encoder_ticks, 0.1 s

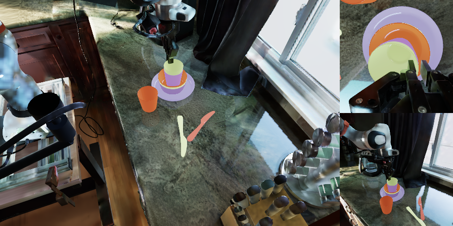R joints 4 4 -4 -122 -9 127 5, 550 -28 127, -2 -13 -99, 0 99 -13, 15. Camera 321 -673 670, 20 57 -79, 94 -34 0
2090,2098,2001,655,1948,3492,2099,15

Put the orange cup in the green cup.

2091,2095,2002,653,1948,3491,2100,35
